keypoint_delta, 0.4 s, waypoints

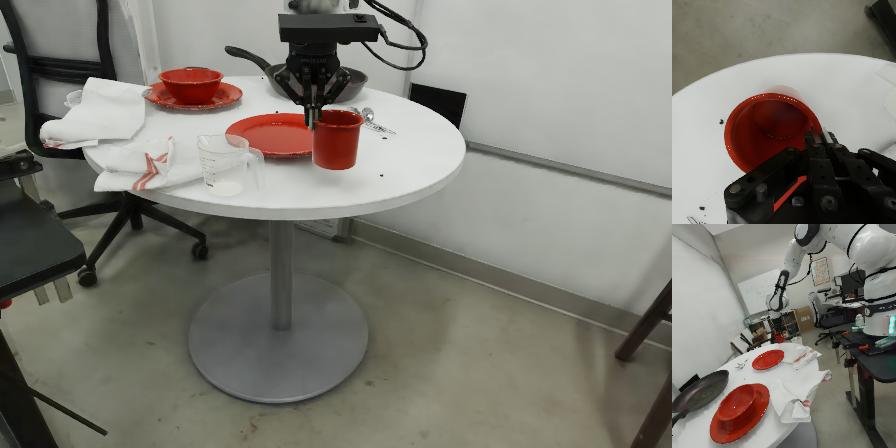R -22 236 716, 5 100 1, -98 5 -19, 4. Camera 357, 4 52 85, 100 -7 0

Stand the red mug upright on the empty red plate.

R458498632495499500504499501
